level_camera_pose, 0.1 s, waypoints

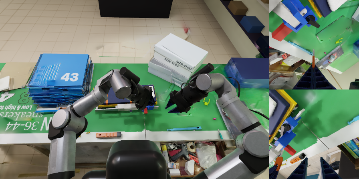R 212 736 409, -40 91 8, 68 36 -64, 24. L 131 715 436, 60 79 16, 38 -46 80, 4. Camera 922, 3 81 59, 100 -4 0
R553684352460591508568536436024 L533679359560579516538454580004

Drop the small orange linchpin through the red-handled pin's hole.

R547685354483592535591529469023 L524680367549587510504487599000
